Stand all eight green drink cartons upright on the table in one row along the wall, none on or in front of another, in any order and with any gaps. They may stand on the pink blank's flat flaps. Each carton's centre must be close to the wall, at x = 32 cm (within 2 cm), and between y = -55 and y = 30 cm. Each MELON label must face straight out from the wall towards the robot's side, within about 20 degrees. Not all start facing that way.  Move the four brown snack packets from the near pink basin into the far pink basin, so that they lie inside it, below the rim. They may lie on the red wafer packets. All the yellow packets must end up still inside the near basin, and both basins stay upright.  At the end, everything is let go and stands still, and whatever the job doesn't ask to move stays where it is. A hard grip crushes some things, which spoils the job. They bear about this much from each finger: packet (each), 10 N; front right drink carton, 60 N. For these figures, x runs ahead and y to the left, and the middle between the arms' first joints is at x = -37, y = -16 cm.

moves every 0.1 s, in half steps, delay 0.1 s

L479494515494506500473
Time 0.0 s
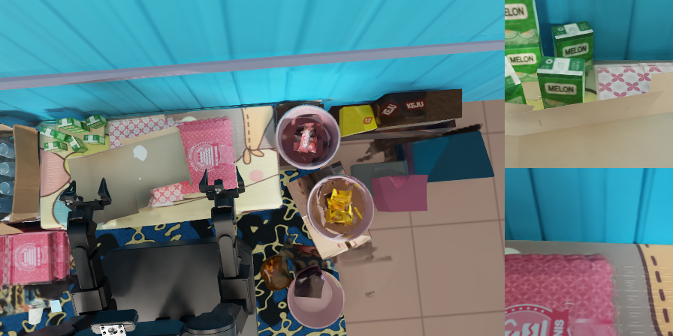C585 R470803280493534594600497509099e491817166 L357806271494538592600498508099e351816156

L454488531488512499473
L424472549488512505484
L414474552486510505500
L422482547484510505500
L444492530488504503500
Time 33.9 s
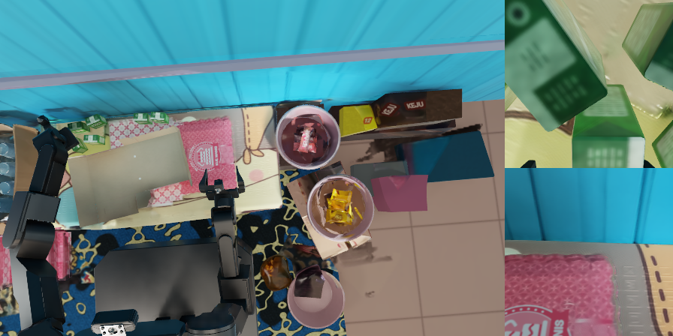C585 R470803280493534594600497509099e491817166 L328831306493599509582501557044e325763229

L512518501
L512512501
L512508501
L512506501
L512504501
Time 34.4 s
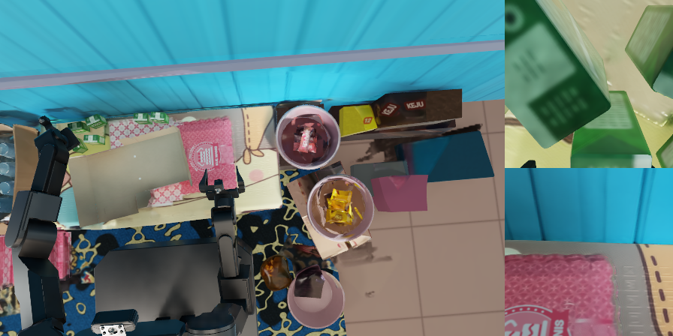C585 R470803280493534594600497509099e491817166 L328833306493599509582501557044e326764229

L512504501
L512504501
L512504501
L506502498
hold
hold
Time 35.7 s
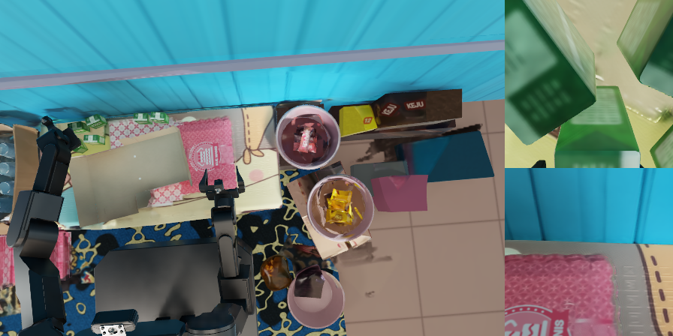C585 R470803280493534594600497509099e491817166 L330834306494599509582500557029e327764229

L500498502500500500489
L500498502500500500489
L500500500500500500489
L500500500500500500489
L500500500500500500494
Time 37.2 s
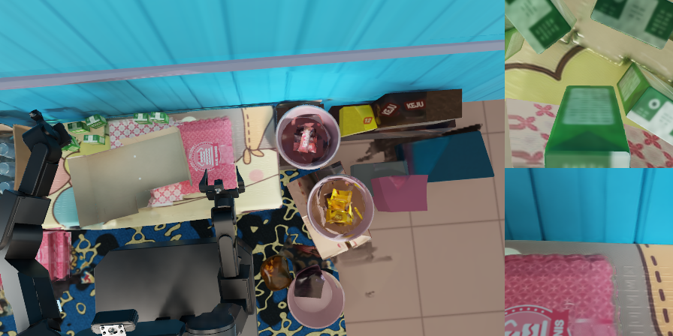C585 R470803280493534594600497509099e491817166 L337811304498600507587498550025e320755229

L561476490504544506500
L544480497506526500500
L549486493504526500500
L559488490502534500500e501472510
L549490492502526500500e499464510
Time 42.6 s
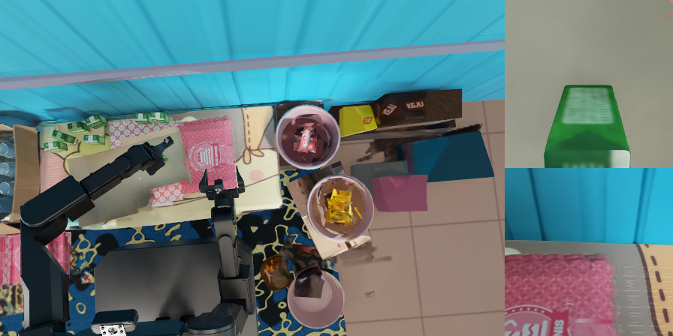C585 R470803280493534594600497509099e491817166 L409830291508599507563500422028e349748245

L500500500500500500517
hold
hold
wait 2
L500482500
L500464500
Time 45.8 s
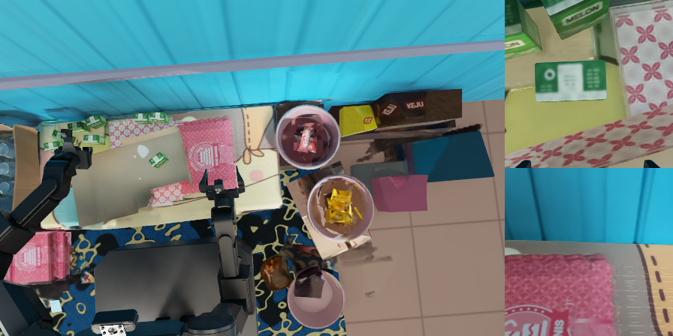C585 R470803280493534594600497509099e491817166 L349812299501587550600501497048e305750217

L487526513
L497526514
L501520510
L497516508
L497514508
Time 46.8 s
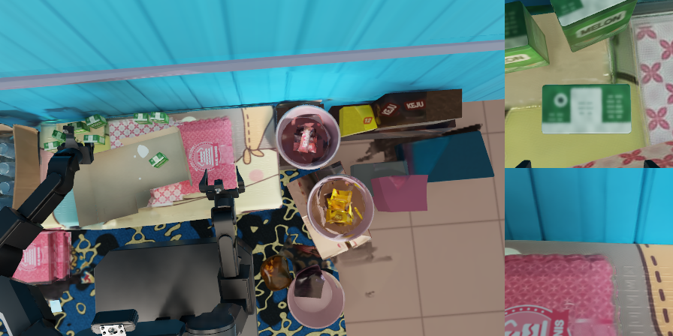C585 R470803280493534594600497509099e491817166 L347821304500586550600501499048e308755219

L500496502
hold
hold
hold
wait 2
L499518512500500500524
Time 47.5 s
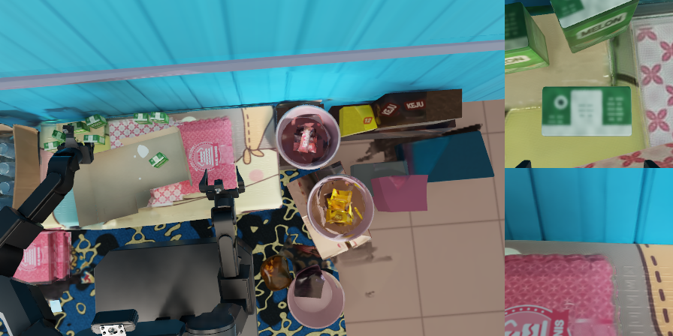C585 R470803280493534594600497509099e491817166 L347820304500586550600501500048e309755219

L499534520500500500524
L497534516498498500514
L495530512
L493526516
L495528516
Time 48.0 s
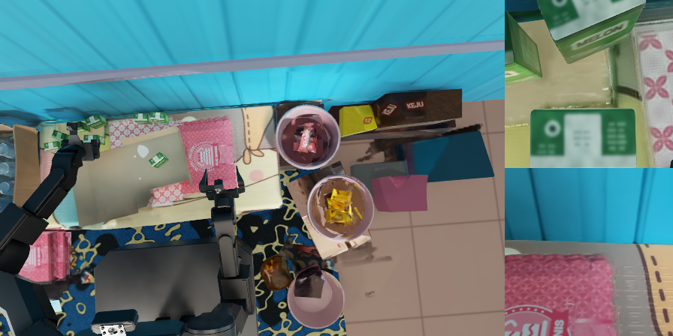C585 R470803280493534594600497509099e491817166 L347826308500586550600500499071e312758221

L497526510
L496522506
L496518506
L500516506
L502518506
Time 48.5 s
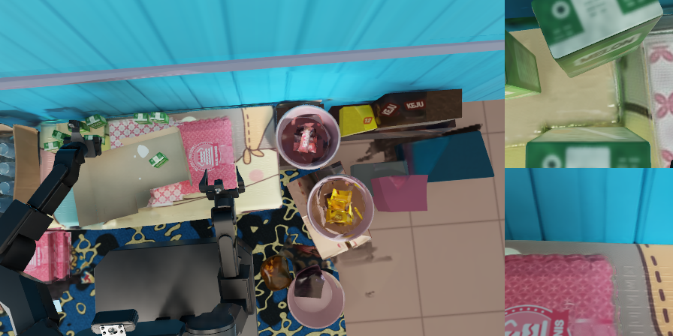C585 R470803280493534594600497509099e491817166 L347831311500586550600501499071e316759223

L500518506
L498514502
L496508500
L498504498
L500504498
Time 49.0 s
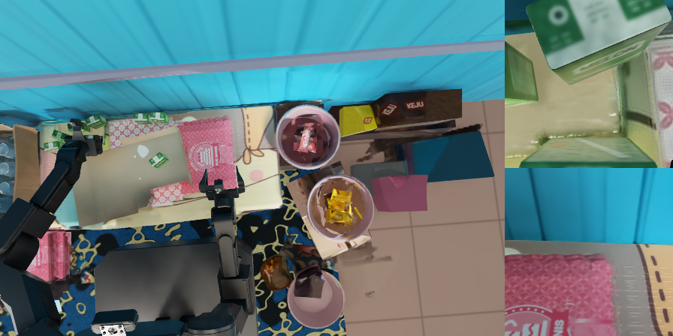C585 R470803280493534594600497509099e491817166 L347832312500587550600500500071e317760224

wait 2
L500502498500500500494
L500502498500500500494
L500500498500500500489
L500500500500500500489
L500498500500500500489
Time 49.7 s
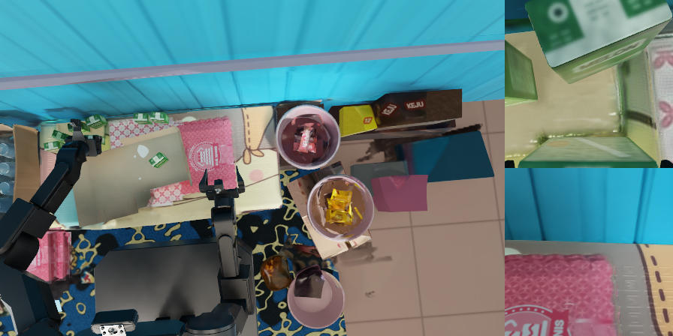C585 R470803280493534594600497509099e491817166 L347833312500587550600500500056e317760224

L500498500500500500489
L500498500500500500489
L500498500500500500489
L500498500500500500489
L500498500500500500489
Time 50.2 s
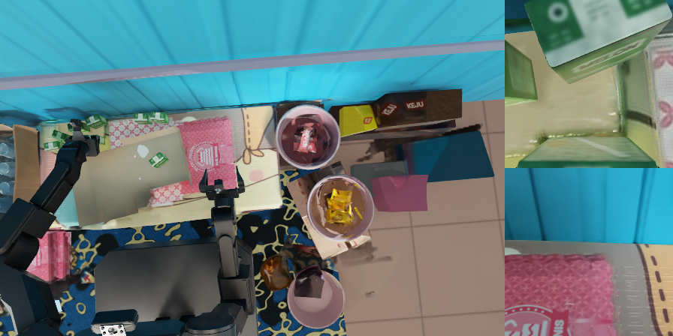C585 R470803280493534594600497509099e491817166 L347833312500587550600500500047e317760224

L500498502502500500494
L500500502502500500494
L500490500500500500494
L500482500500500500505
L508478505
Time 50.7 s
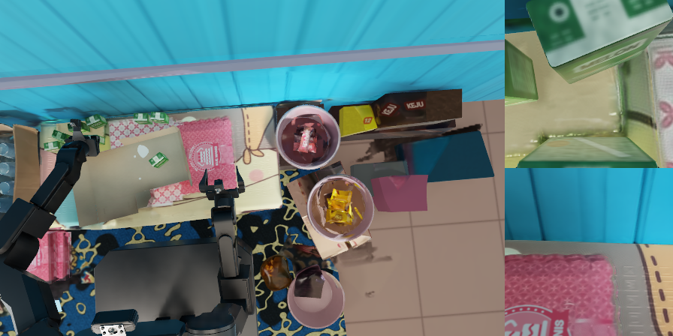C585 R470803280493534594600497509099e491817166 L347833311500587549600500500047e317760224

L508476507
L530476524504500500500
L555476542508498501500
L578478554510500501500
L584482552508502501500
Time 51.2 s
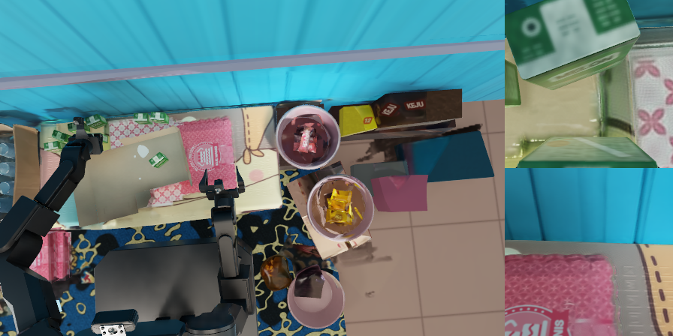C585 R470803280493534594600497509099e491817166 L356831315500586551600499501047e322761228

L563484547508498501500
L545484547508494503500
L541484545506496502500
L541484541506498502500
L533480537508498503500e543502519
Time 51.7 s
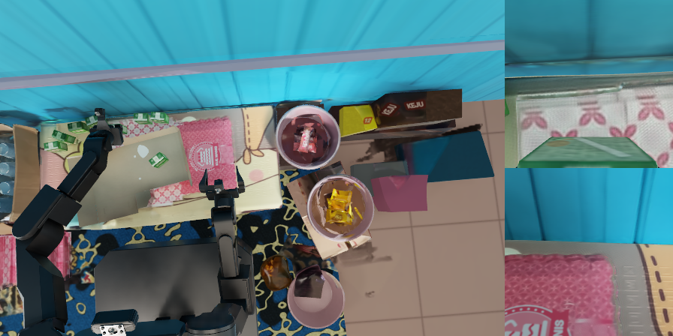C585 R470803280493534594600497509099e491817166 L370831322499585553600499503047e335762235

L516484527506498502500e529504510
L515492521
L511498517502496500500
L515498515
L513492515
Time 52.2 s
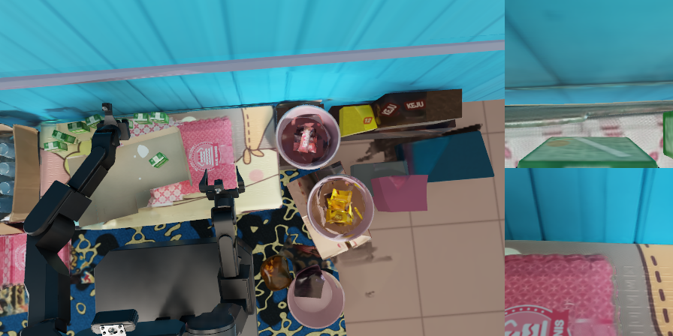C585 R470803280493534594600497509099e491817166 L375830327498584555600500503047e342763237

L505498512
L497500512
L497504510
L501508508
L504506506
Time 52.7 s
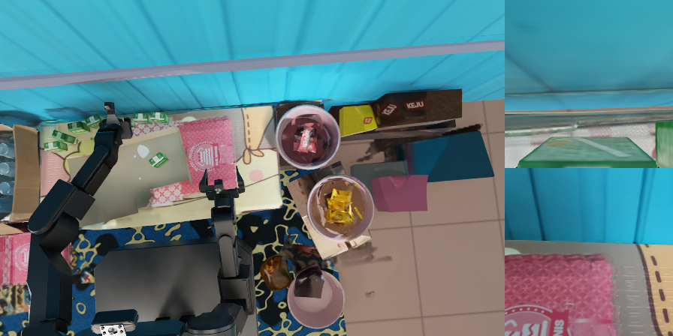C585 R470803280493534594600497509099e491817166 L376831328498583556600500504047e345763238

L502502502
hold
hold
hold
L502502502502500502514
L502502502502500502510
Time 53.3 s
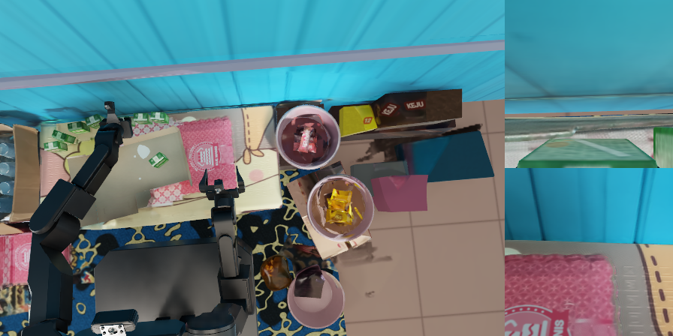C585 R470803280493534594600497509099e491817166 L376831329498583556600500504050e346763238

L502502500500500500507
hold
L494504498
L496502498
L496484500
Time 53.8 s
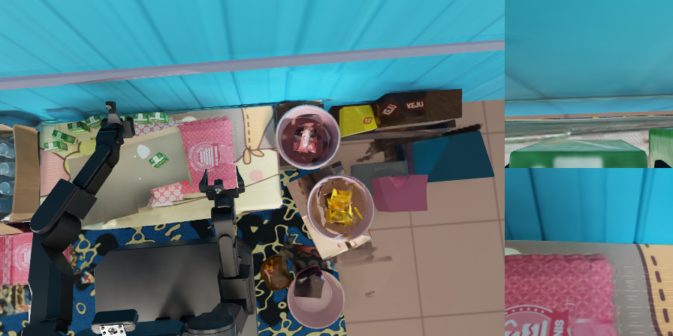C585 R470803280493534594600497509099e491817166 L377832329498583556600500504057e345763238

L498464500
L498430502
L494406504
L476402500512494501500
L461420489516482501500
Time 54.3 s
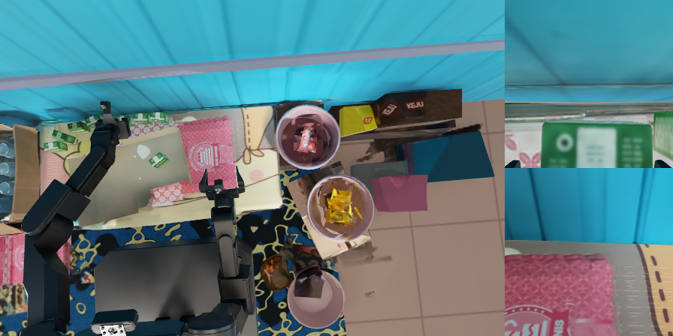C585 R470803280493534594600497509099e491817166 L372821327494583556600501510057e339761237

L456450471514480501500
L455468463514480501500
L462480465510484499500e460524467
L460480467510482499500e466524469
L458480471510478499500
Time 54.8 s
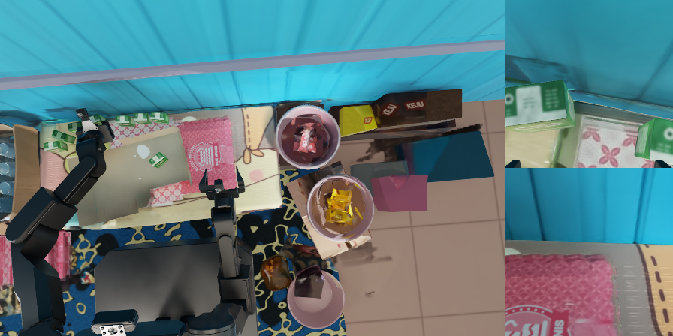C585 R470803280493534594600497509099e491817166 L358814319479577561595502531057e329762232

L475482482508490501500
L486492497506496498500
L488502503504498498500
L485516507
L487522511
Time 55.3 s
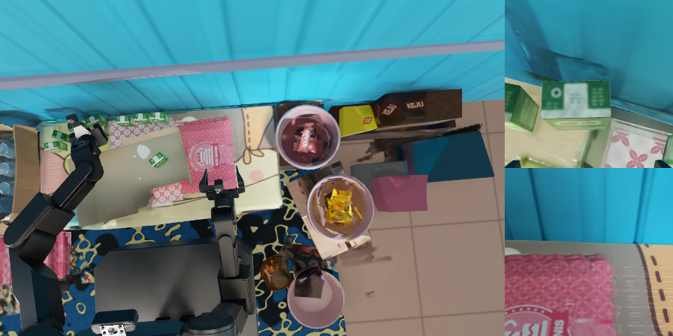C585 R470803280493534594600497509099e491817166 L354813318475574563593501536057e327764229

L485526511
L493522512
L501516510
L497514508
L497512508
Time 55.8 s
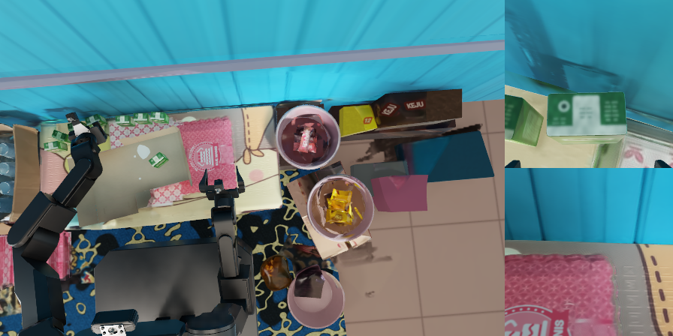C585 R470803280493534594600497509099e491817166 L351817321474574563593501537057e328766229

L497514508
L499514508
L502508504
L502504500
hold
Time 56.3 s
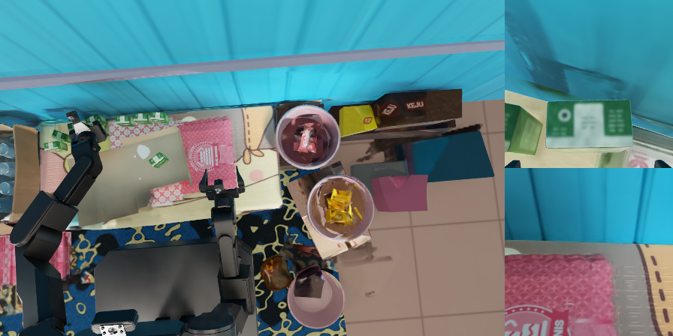C585 R470803280493534594600497509099e491817166 L350820322474574562593501537057e329767229

hold
hold
hold
hold
hold
hold
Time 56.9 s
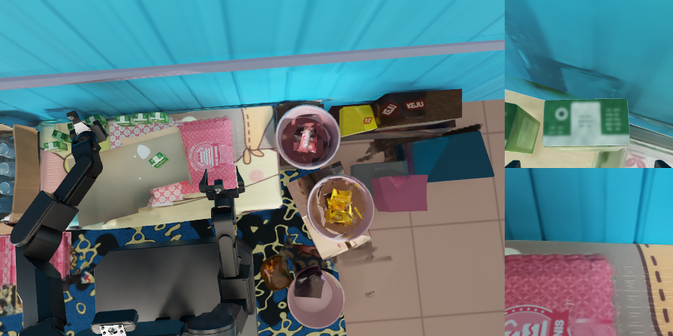C585 R470803280493534594600497509099e491817166 L351820322475574562593501537057e330767230

hold
L498508506500498500510
L497516510500498500510
L497516508500498500506
L496516506
L494516506
L493516508
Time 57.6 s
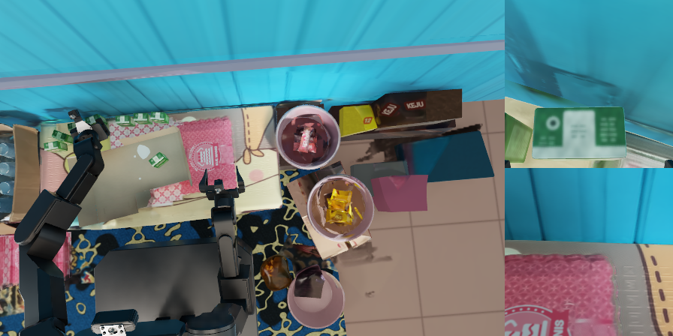C585 R470803280493534594600497509099e491817166 L351823324474573563593500538066e332768230

L493516508
L493516508
L494514506
L496508502
L496504500
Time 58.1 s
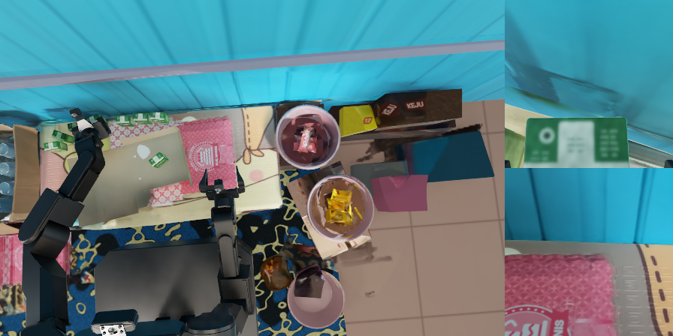C585 R470803280493534594600497509099e491817166 L350825326474574563593500538066e334768231

hold
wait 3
L496506502
L496510506
L493516508
L493520510
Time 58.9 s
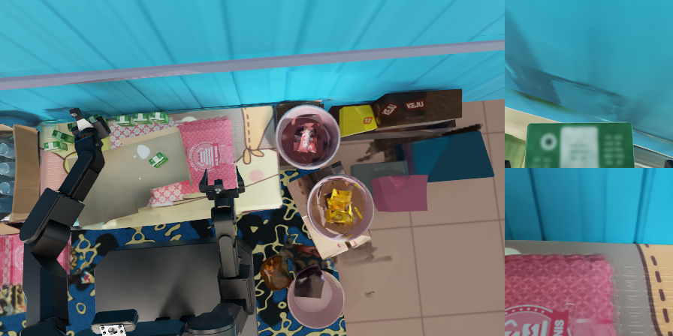C585 R470803280493534594600497509099e491817166 L349827327474574563593500538066e335769232

L493518510
L491514507
L491510507
L491508509
L493508512
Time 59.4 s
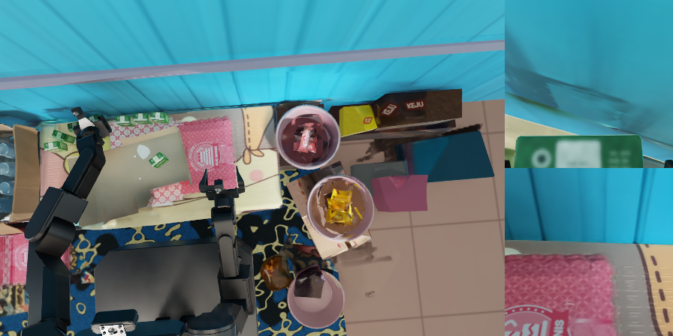C585 R470803280493534594600497509099e491817166 L349831328474574562593500538066e338769233

L493504510
L496498506
L496492506
L500490506
L500490506
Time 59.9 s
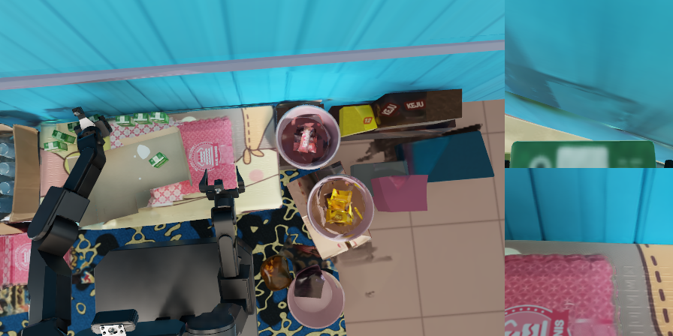C585 R470803280493534594600497509099e491817166 L348834329474574562592501538066e340769233

L500490506
L500490506
L500490506
L500492506
L500496502
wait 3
L500500500500498500494
L502502500500498500494
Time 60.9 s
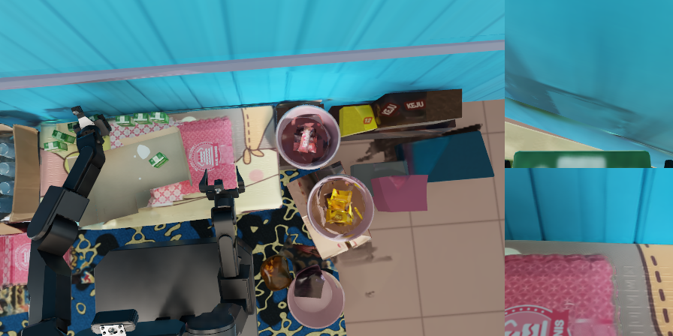C585 R470803280493534594600497509099e491817166 L348833330474574562592500538064e340769234

L502502500500500500489
L500502500500500500489
L496502498500498500489
L496500498498498502489
L498502500498500500489
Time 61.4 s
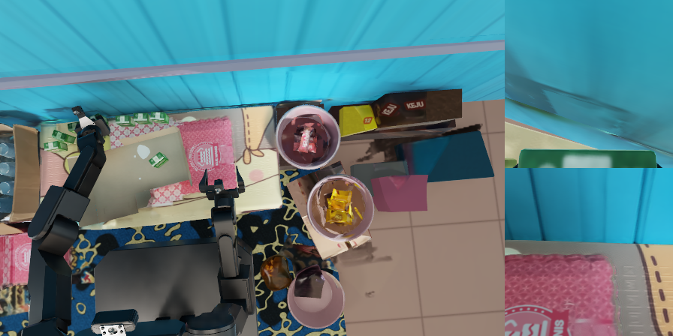C585 R470803280493534594600497509099e491817166 L348833330474574562592500539049e340769234

L498500500500500500489
L498500500500500502489
L500502500500500500494
L500500500500500500494
L500492500500500500494
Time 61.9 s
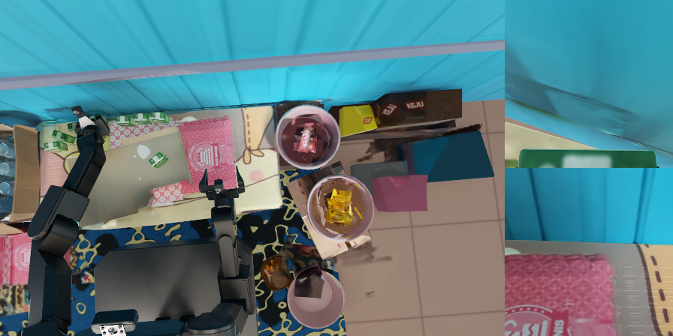C585 R470803280493534594600497509099e491817166 L348833330474574562592500539047e340769234

L500482500500500500505
L504478500500504500500
L510474505504508500500
L520476505504518502500
L534482504504526502500
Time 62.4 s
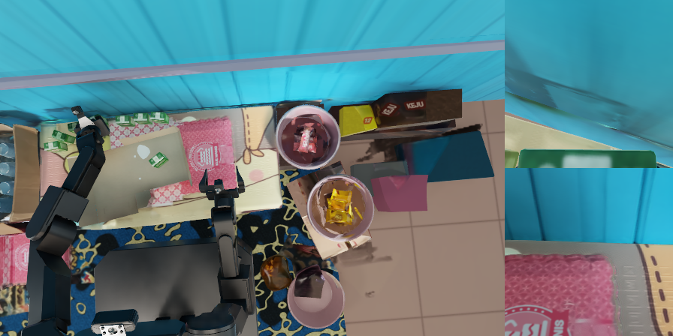C585 R470803280493534594600497509099e491817166 L349831329475575561593500537047e339768233

L542486503504532500500
L540490501502530500500
L528494498500524502500
L522498498502520502500
L520496499502518500500
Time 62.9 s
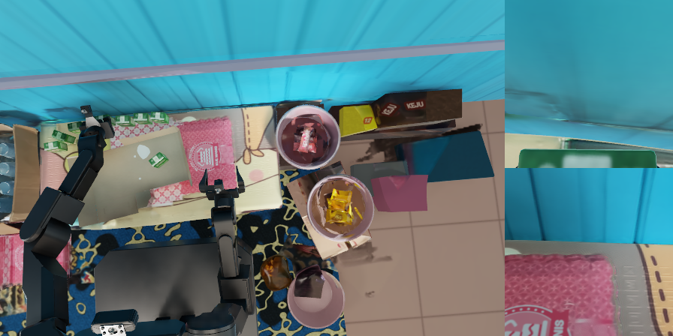C585 R470803280493534594600497509099e491817166 L358830329491575566599500514047e335768232

L512496499502514500500
L504502498502506502500
L500508498
L504512498
L504516498
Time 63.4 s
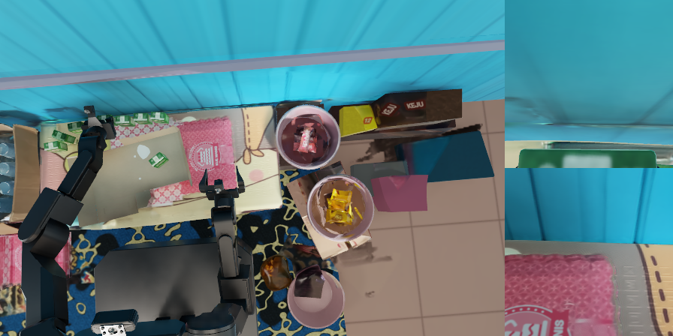C585 R470803280493534594600497509099e491817166 L359830330494574567600500509047e335767232

L502516496
L506512494
L506506496
L506504498
L504504498
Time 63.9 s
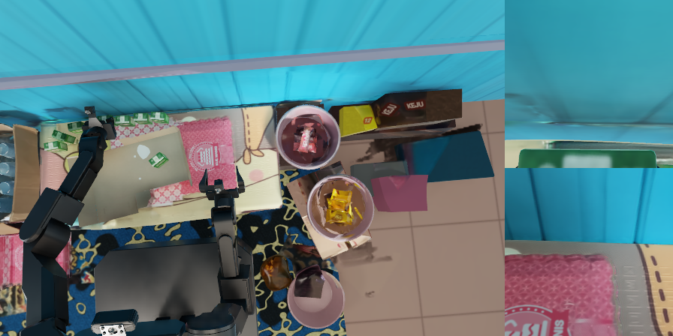C585 R470803280493534594600497509099e491817166 L359832330494574567600500509047e335768232

L504504498
L504504498
L504502498
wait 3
L502500500500502500514
L500500500500500500510
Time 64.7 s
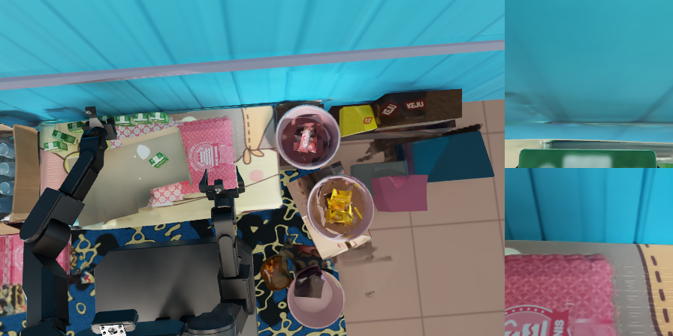C585 R470803280493534594600497509099e491817166 L360832329494574567600500509049e335768232

L498500500500500500506
hold
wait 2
L500484500
L500466500
L498438500
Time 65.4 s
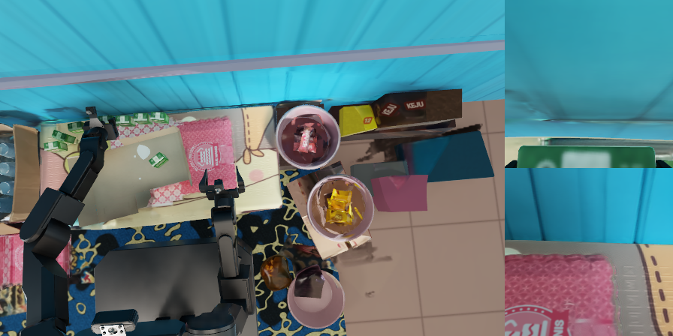C585 R470803280493534594600497509099e491817166 L361831328494575566600500509057e334767231

L490416501
L474416500504506500500
L467432492500512498500
L446462476496514500500
L432476467494514500500
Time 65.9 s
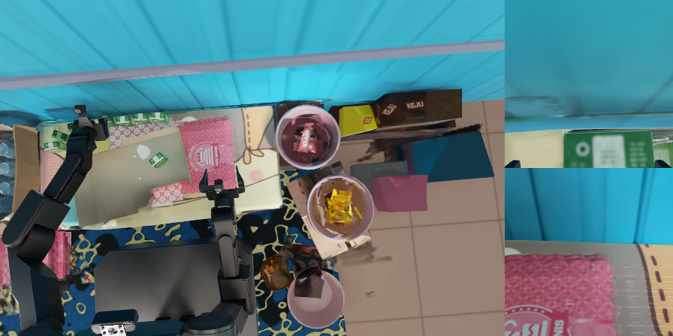C585 R470803280493534594600497509099e491817166 L354819325499577564600500502057e323762228

L434478469494512500500
L438478469496512500500e445486460
L442476468496514500500e449486458
L438476469496510500500
L429486463492510499500
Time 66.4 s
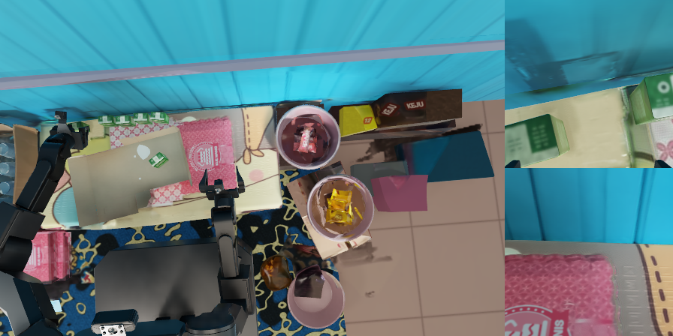C585 R470803280493534594600497509099e491817166 L341816318505580560599501490057e311758220

L432488463492512499500
L430484467494510502500
L430480467494510502500
L428480467494510502500
L426476471496510502500
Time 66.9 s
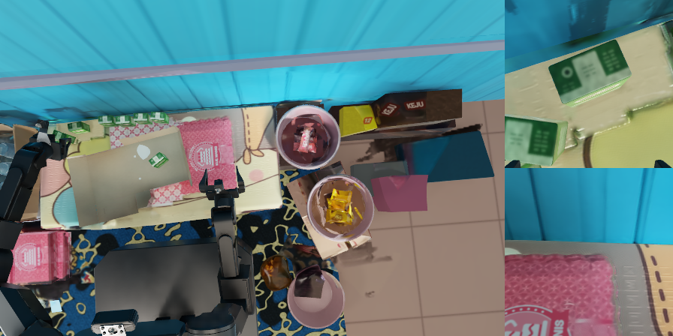C585 R470803280493534594600497509099e491817166 L326814307513585551597500475057e301752211

L429480481496506502500
L437490485496504502500e485490483
L458500495e494500494
L468504504
L481520507
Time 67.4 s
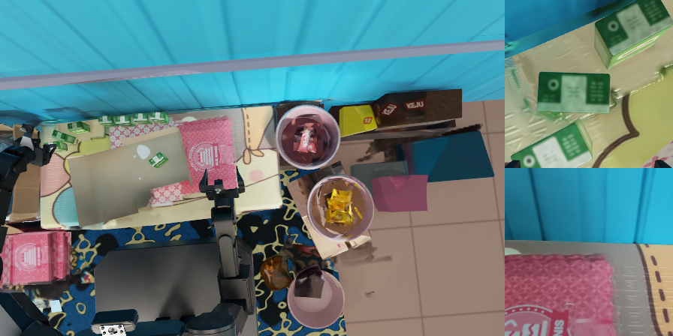C585 R470803280493534594600497509099e491817166 L316813304515586548595500469057e298750207

L489526509
L499530510
L503524510
L497522508
L494520506
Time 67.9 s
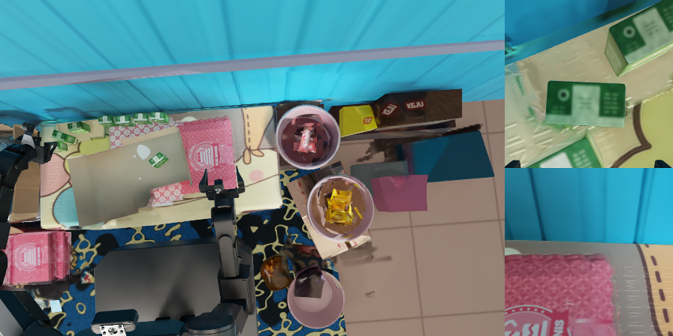C585 R470803280493534594600497509099e491817166 L315817307515586549596500470057e300751210

L494520504
L498518506
L498516504
L498512502
L496506500
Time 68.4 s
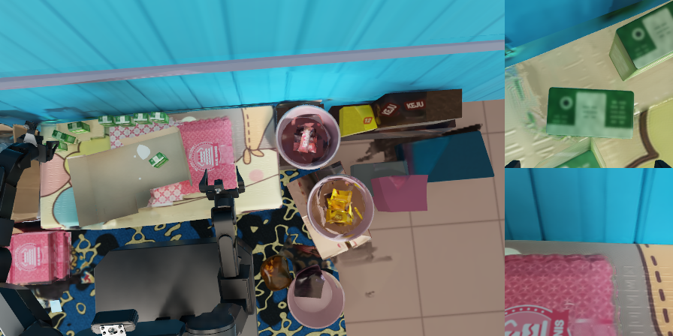C585 R470803280493534594600497509099e491817166 L315820308515586549596500471057e301752211

L496506500
L496504500
L498504500
hold
hold
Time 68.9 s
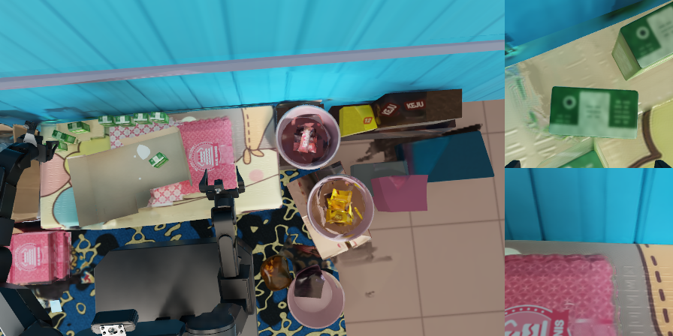C585 R470803280493534594600497509099e491817166 L315820308515586549596500471057e302752212

hold
hold
hold
L505520508498506500515
L511536517498510500515
L505528518498504500510
